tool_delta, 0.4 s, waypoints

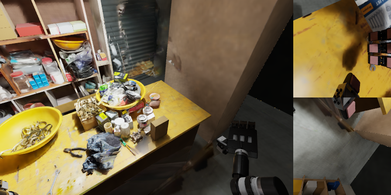R 458 671 418, -21 62 76, 97 6 21, 117, tips -37 85 167, 68 210 227, 66 239 202, 64 257 170. L -724 787 202, -38 49 78, 70 -40 59, 73, tips -25 -98 157, -8 -171 179, -14 -192 153, -14 -212 126. Base. Camera 816, 0 62 78, 100 0 0

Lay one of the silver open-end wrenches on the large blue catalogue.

R500500500500500500500t499500499i499500500m499500500r499500500 L507488502496498502499t500500500i500500500m500500500r501501499 B500500500
